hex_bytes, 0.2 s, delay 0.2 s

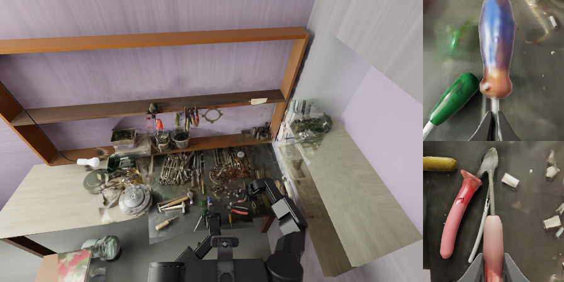R 221 1196 613, -37 93 -6, -13 2 99, 17. L 4 1236 537, -9 76 65, 99 1 13, 5. Camera 1273, 0 72 69, 100 -1 0

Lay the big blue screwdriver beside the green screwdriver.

84B7CB825836816774FFF8017FE80580080880BFFF
